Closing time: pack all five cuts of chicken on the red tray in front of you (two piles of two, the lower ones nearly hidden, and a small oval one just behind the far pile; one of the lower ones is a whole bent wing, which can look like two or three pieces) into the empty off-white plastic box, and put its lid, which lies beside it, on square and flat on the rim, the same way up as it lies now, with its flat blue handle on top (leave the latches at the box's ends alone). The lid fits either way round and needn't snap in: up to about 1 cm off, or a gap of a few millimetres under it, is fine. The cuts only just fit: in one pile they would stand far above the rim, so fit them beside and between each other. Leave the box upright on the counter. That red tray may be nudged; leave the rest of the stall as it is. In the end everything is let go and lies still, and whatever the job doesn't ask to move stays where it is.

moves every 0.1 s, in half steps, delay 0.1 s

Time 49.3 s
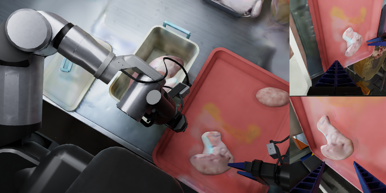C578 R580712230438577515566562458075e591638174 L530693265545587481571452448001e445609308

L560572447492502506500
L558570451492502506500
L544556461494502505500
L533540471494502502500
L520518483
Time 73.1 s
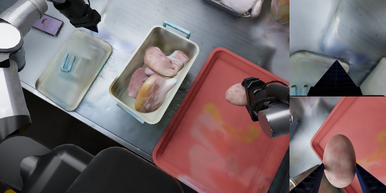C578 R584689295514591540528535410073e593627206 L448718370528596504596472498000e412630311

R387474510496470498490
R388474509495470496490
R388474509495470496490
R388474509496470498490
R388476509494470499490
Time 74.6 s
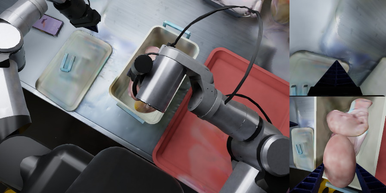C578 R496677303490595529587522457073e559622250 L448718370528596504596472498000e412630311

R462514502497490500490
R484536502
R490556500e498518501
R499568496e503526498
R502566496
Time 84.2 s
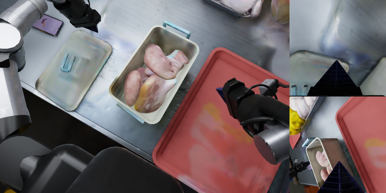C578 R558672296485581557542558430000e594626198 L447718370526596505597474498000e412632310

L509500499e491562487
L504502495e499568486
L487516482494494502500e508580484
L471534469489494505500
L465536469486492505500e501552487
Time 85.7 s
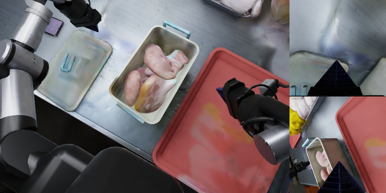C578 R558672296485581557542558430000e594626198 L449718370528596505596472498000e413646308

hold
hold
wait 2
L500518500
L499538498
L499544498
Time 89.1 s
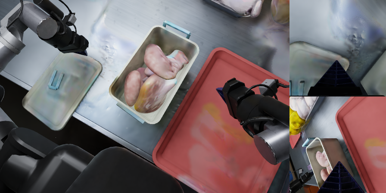C578 R558672296485581557542558430000e594626198 L437718341530595506595470501000e378646285

L458496407501490487500
L447502395501486487500
L449498391499486486500
L449498391499486486500
L448496394501486484500
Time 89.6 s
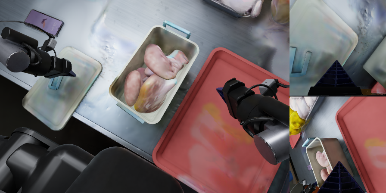C578 R558672296485581557542558430000e594626198 L425717315542590510590457511000e365642256

L447496395501484484500
L446496398501484484500
L442496413501484484500
L434498429499484486500
L421500458499488491500
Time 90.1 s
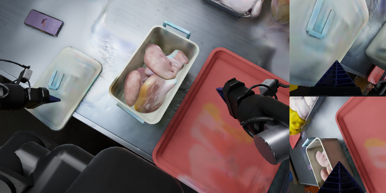C578 R558672296485581557542558430000e594626198 L411716291553583518580444522000e365644223

L413502479498490494500
L404502510501492494500
L395504529500494497500
L392500546500494497500
L392500548499494496500
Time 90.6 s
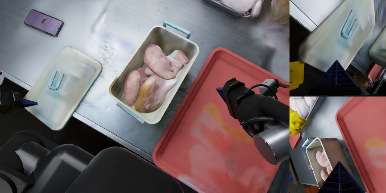C578 R558672296485581557542558430000e594626198 L386716293556580520576441526000e366644223

L399502548500494497500
L408504544500494497500
L435514530
L460524519500496497500
L488542504
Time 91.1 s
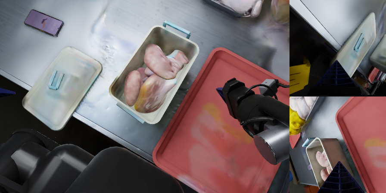C578 R558672296485581557542558430000e594626198 L366719303557579522574439528000e363647238

L505558496
L519546489
L524526485
L528512477
L529504472
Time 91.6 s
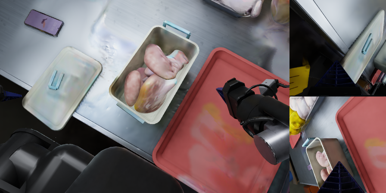C578 R558672296485581557542558430000e594626198 L371728300557579523573438528000e365651237

L532500472
L531500475
L533500474
L531498475
L530498473
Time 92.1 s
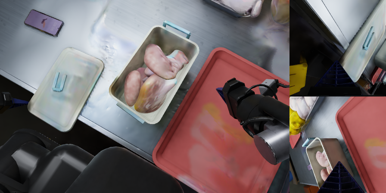C578 R558672296485581557542558430000e594626198 L379728293557579523573438528000e367651226

L530498473
L532500472
L533500474
L530500476
L530500476
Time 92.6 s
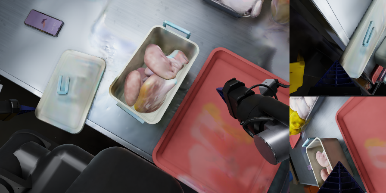C578 R558672296485581557542558430000e594626198 L386728286557579523574438528000e369651218

L508498487
L484496499
L474496499501498494514
L479498495505496489509
L492500481509490481524
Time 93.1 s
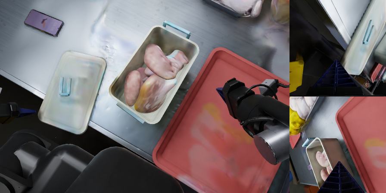C578 R558672296485581557542558430000e594626198 L384727284560576524571435528010e371652216

L502502472513484473518
L503504463514482468532
L504502465514484468523
L503502470513486473525
L501504477509488479515
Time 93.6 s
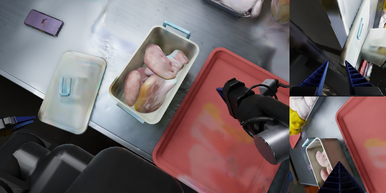C578 R558672296485581557542558430000e594626198 L385727276572557540550418526051e376658213

L499502488505492489508
hold
hold
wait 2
L514500509504498495500
L528502519507496490500
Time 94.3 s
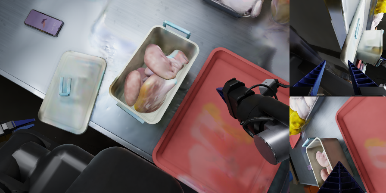C578 R558672296485581557542558430000e594626198 L386727274574549546542413526061e378662213

L540504528509494486500
L545504532510494483500
L542502527508498487500
L536502523504500492500e504506502
L531500519504500492500e500502503
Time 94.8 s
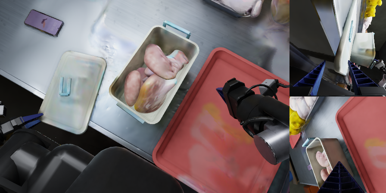C578 R558672296485581557542558430000e594626198 L396728282577537552531407520061e382667214

L528500512504502492500
L515498507506500488465
L507494503510500483465
L503498500505500489460
L501500502500500497469
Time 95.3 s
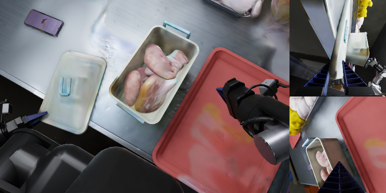C578 R558672296485581557542558430000e594626198 L399726283580526554522403514023e382669217

L500500500500500500478
L502502499500500500479
L502502499500500500479
L502490499504500495490
L500478500507500490490
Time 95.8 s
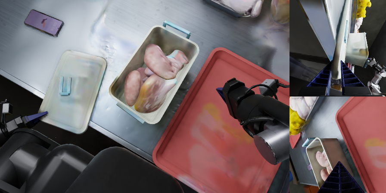C578 R558672296485581557542558430000e594626198 L399725283581524554520403513021e382669218

L501468502509500486480
L500462503510500483482e488494514
L504450505508500487484e487480492
L511444502504502492488
L516426506505502494488
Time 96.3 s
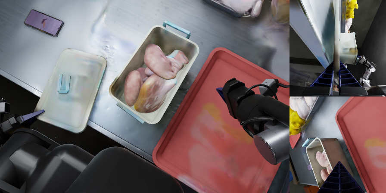C578 R558672296485581557542558430000e594626198 L400716284583511555509401506013e380668218

L517420510504500495488
L515434507
L514450505e492468476
L507472503e492478489
L503492498
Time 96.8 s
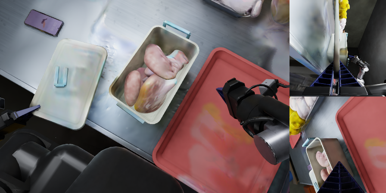C578 R558672296485581557542558430000e594626198 L403700286583508555507400504013e380661209

hold
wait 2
L510478500
L520458503502502499490
L531426505502504499490
L542406507502506499490
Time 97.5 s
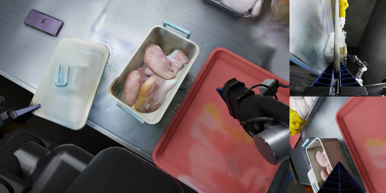C578 R558672296485581557542558430000e594626198 L407692287584507554505400505013e380657206

L548404505503506500490
L549412507503506500490
L566434509503508500490
L583452512502510499490
L601472514502512499490
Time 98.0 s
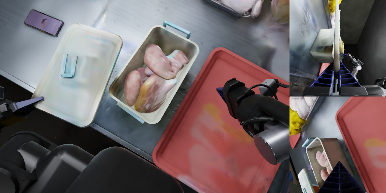C578 R558672296485581557542558430000e594626198 L420673289586506550505400504013e380650200

L613486517502512499490
L619492518502514496490
L619496518502514496490
L619498518502514496490
L618496516502514496490
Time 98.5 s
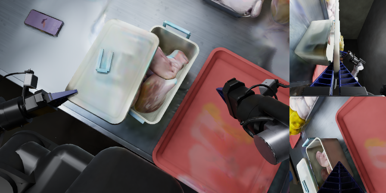C578 R558672296485581557542558430000e594626198 L452672295591506540505400503013e378655207

L615498516502514496490
L611500514502514496490
L587500511502510496490
L565498508500508497490
L534498503
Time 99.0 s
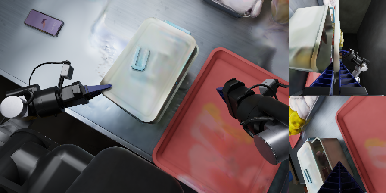C578 R558672296485581557542558430000e594626198 L475674299595504532504400503013e375663221

L512496499e506512505
Le508508497
L501496502
hold
hold
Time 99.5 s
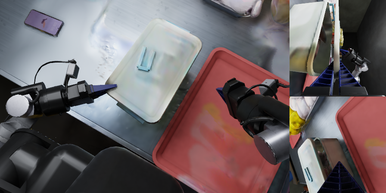C578 R558672296485581557542558430000e594627200 L477673299595504531503400502013e376666223

R482498516503500500500 L503510500
R464494529 L503524500
R435490547505498504500 L503528498
R420486560508500504500 L502524499
R417488562508498504500 L502520499
R422488559508498504500 L502520499
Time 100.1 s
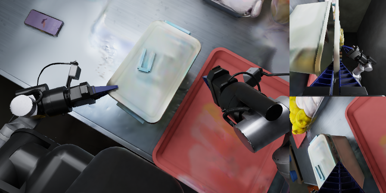C578 R544670307484577562540562433000e591629210 L477678299595504531503400502013e377667223

R444506543 L500512497
R460522526 L500506497
R476534515 L500506497
R480538510 L500506497
R491528504e494524505 L500506497
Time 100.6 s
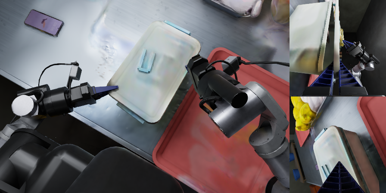C578 R533675316483575564539565435000e586634221 L477679299595503531503400502013e378668223

R494510499e497516502 L500506497
R498500501 L500506497
L500506497
L500506497
L500506497
L500506497
L500506497
L500506497
L500506497
L500506497
L500506497
L500506497
R500510500 L500506497
R500522500 L500506497
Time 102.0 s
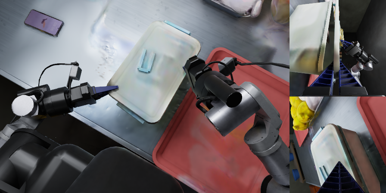C578 R532677316483575564539565434000e586637222 L477679299595503531503400502013e378668223

R499522498 L500506497
R498518497 L500506497
R498520497 L500506497
R498524497 L500506497
R498520494 L500506497
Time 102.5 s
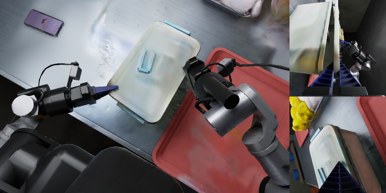C578 R532680317483574565539566435000e586638221 L477679299595503531502400502014e378668223

R498514494 L500506497
R498512494 L500506497
R498512494 L500506497
R498512494 L500506497
R498512494 L500506497
R498512494 L500506497
R498512494 L500506497
R498512494 L500506497
R498512494 L500506497
R498512494 L500506497
R498512494 L500506497
R498512494 L500506497
R498512494 L502502499500502503514
R498512494 L502498499
R498510494 L500492497500500503515
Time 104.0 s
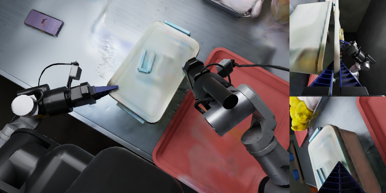C578 R532682317482575564539565435000e586639221 L478678299595503530503400502021e378668223

L499494498500500503509
L499498498501500502505
hold
L498508501497500512500
L498514501492500523500
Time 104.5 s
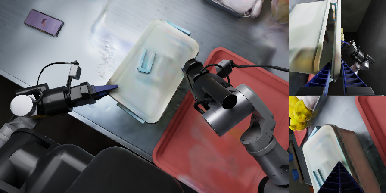C578 R532682317482575564539565435000e586639221 L478678299595507530506400504028e375664226

L500516500493500527500
L500516500494500529500
L489512495496500518500
L479508491
L473506493
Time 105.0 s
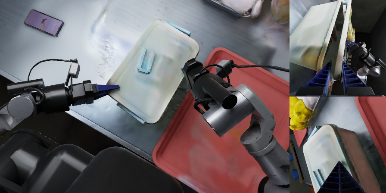C578 R532682316482575564539565435000e586639221 L477680298592525529523403508029e366653232

L472506495
L472504495
L471502494
L468500493
L469498495
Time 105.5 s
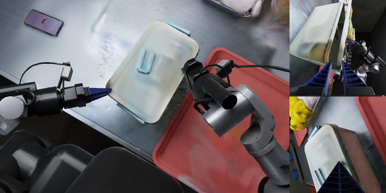C578 R532681316482575564539565435000e586639221 L470681296592525529523403509030e368653224

L473498497
L484498499
L486500498
L485498496
L484498499
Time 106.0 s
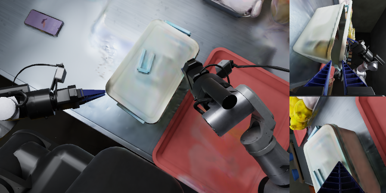C578 R532682316482575564539565435000e586639221 L465680295592525529523403509030e369651220

L487498499
L489500498
L489498498
L489498498
L492500499
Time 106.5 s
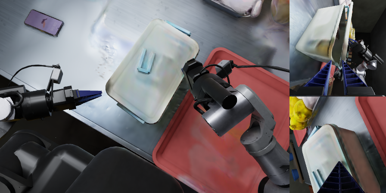C578 R532682316482575564539565435000e586639221 L463680294592525529523403509030e369651218

L496500501
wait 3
R501498502
R501496502
R501494502
R501492502
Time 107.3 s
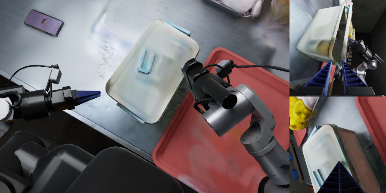C578 R532682316482575563539564434000e586639221 L462680294592525530524403509030e370650217

R501490502
R501488502
R501488504
R499490506
R498492504
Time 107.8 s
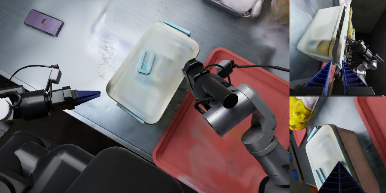C578 R532681316482576563539564434000e586639221 L462680294592525530524403509030e370650217

R500492503
R500492503
R500494503
R500496503
R500496503
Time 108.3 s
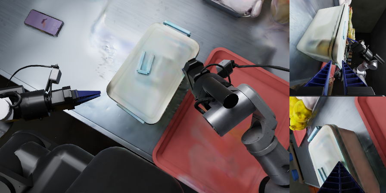C578 R532681316483575563539564434000e586638221 L462680294592525530524403509030e370650217

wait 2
R498486501 L483496497
R498474501 L467492492
R491474501 L459494508501504502506
R484480502 L455494523501508502506
R460488502 L449492542503514500520
R440494502 L443490551502516499517
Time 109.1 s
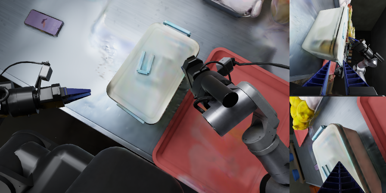C578 R529675317483575564538565434000e584636225 L452678296594525523524403507042e368649220

R421498500 L451492548503512500518
R414498500 L461496538501508502510
R418498500 L481496518500506500505
R430498499 L496498508
R456510500
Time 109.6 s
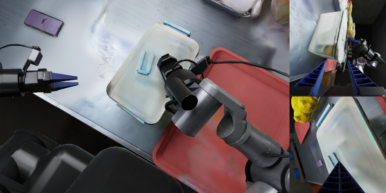C578 R511675317483575564538565434000e577637234 L444677304595525516525403505059e365650232

R473520500e484522512
R489526498e491526501
R493526497
R499522498
R496520498
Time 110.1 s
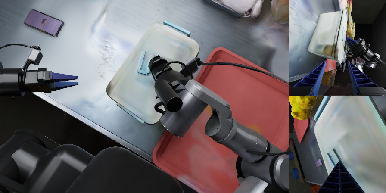C578 R506679317483575564539565434000e573641237 L444676304595525516524403505059e365650232

R497518500
R497518500
R498514497
R498514494
R500514493
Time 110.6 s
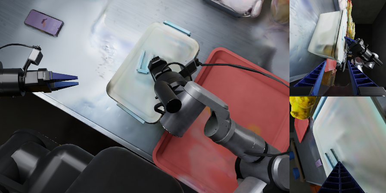C578 R506681318482574565539566436000e573642237 L444676304595525516524403505059e365650232

R500514493
R500514493
R500514493
R500514493
R500512493
R500512493
R500514493
R500514493
R500514493
R500514493
R501510494
R503508493
R504508492
R505508494
R508508494
R508508494
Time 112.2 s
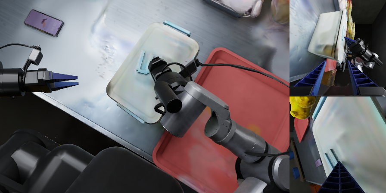C578 R506681318482574564539566435000e574642237 L444676304595525516524403505059e365650232

R507508493
R507508493
R506508495
R505508496
R503508498
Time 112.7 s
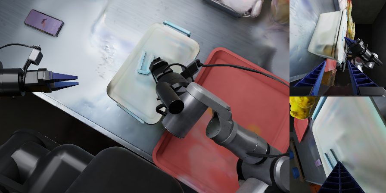C578 R507681317482574564539565435000e574642236 L444676304595525516524403505059e365650232

R503508498
R503508498
R502508496
R502508496
R502508496
R502508496
R502508496
R502508496
R502508496
R502508496
R502510496
R502512496
R501514494
R503514493
R503514493
R503514493
R503514493
R503514493
R503514493
R503514493
R503514493
R503514493
R503514493
R503514493
R503514493
R503514493
R503514493
R503514490
R503514490
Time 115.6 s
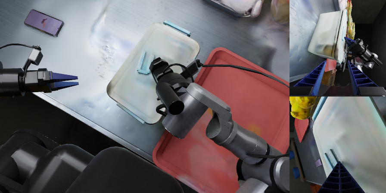C578 R507681317482574565539566436000e574642236 L444676304595525516524403505059e365650232

R505514489
R505514489
R506514491
R504514492
R505514494
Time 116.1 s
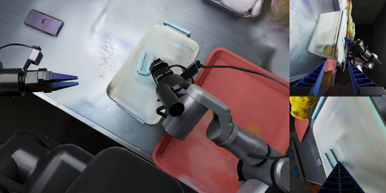C578 R507681316482574565539566436000e575642235 L444676304595525516524403505059e365650232

R505514494
R505514494
R505514494
R505514494
R505514494
R505514494
R505514494
R505514494
R505514494
R505514494
R505510496
R504504499
R505500504
R505496506
R504486505
R501476502
